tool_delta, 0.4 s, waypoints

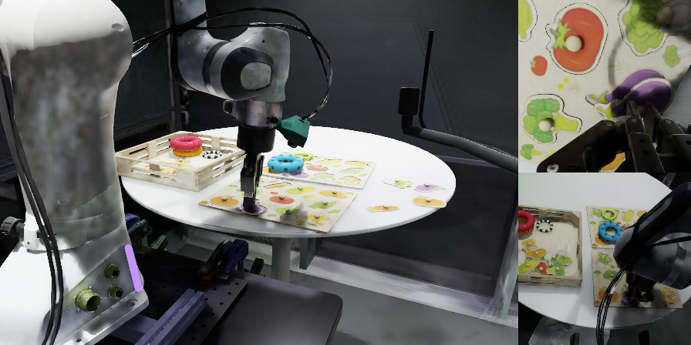R -20 345 806, -10 100 1, -16 -1 -99, 12. Camera 371, 0 33 94, 100 0 0

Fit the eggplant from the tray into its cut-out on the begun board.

R506494501500501500488
